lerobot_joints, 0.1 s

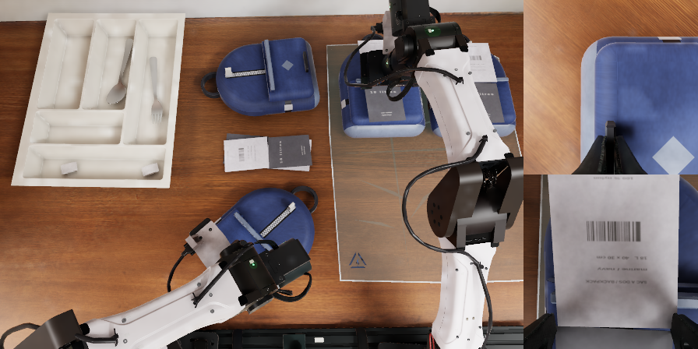R joints 10 138 131 -62 1 4, 549 -157 119, 35 4 -94, 10 -99 -1, 72. L joints -57 76 44 -63 -25 -104, 157 143 89, 29 30 -91, 72 -70 0, 6. Camera 59 55 896, 32 3 -95, 5 -100 -2
{"right_j1.pos": 10.0, "right_j2.pos": 137.8, "right_j3.pos": 131.0, "right_j4.pos": -62.1, "right_j5.pos": 1.4, "right_j6.pos": 3.6, "right_grip.pos": 77, "left_j1.pos": -57.1, "left_j2.pos": 75.8, "left_j3.pos": 43.5, "left_j4.pos": -62.6, "left_j5.pos": -25.4, "left_j6.pos": -103.8, "left_grip.pos": 6}

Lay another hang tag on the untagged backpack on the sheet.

{"right_j1.pos": 8.9, "right_j2.pos": 138.0, "right_j3.pos": 128.5, "right_j4.pos": -59.8, "right_j5.pos": 1.6, "right_j6.pos": 4.0, "right_grip.pos": 73, "left_j1.pos": -57.1, "left_j2.pos": 75.8, "left_j3.pos": 43.5, "left_j4.pos": -62.6, "left_j5.pos": -25.4, "left_j6.pos": -103.8, "left_grip.pos": 0}
